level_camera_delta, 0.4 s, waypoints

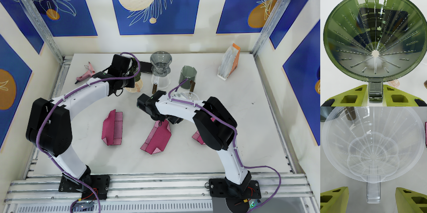R 80 785 451, 52 71 48, 68 -1 -73, 50. L -156 699 578, 7 72 69, 100 0 -10, 13. Camera 851, -1 86 52, 100 1 0

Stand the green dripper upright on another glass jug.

R499500499500500501450 L500500500500500500524
